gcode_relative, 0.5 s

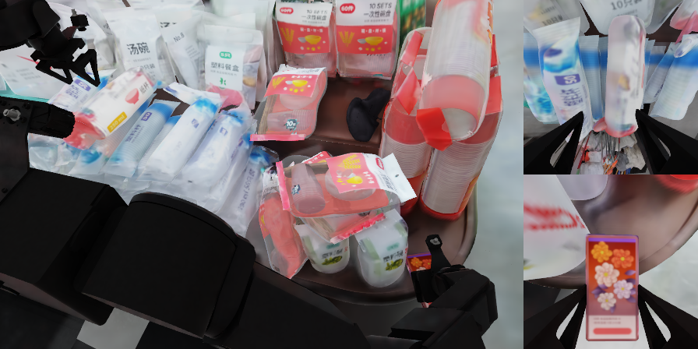R 324 -521 63, 38 20 -90, 43 -90 -2, 67. L 396 302 520, 9 -2 -100, 1 -100 2, 79. Camera -95 -396 966, 55 33 -77, 33 -93 -16

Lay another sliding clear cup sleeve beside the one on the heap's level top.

T1 G91 G1 X-0.8 Y0.0 Z0.1 A0.0 B0.0 C0.0 S56.0
T2 G91 G1 X0.5 Y-55.1 Z0.5 A0.0 B0.3 C-0.2 S83.8
